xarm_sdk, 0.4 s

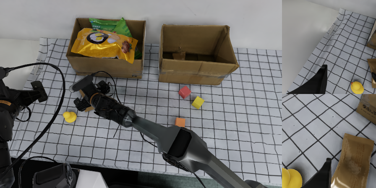R 326 287 57, 49 52 -70, 73 -68 1, 88. L 202 396 296, 65 35 -68, 46 -89 -2, 99. Camera 2 41 787, 43 4 -90, 11 -99 1
right.set_servo_cartesian([326.4, 286.8, 57.5, 178.9, -45.4, 48.0])
right.set_gripper_position(746)
left.set_servo_cartesian([201.5, 396.2, 296.4, -178.1, -47.3, 26.0])
left.set_gripper_position(841)

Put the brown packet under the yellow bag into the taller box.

right.set_servo_cartesian([328.4, 288.4, 48.6, 178.9, -45.3, 48.5])
right.set_gripper_position(755)
left.set_servo_cartesian([201.4, 396.1, 296.5, -178.1, -47.3, 26.0])
left.set_gripper_position(850)
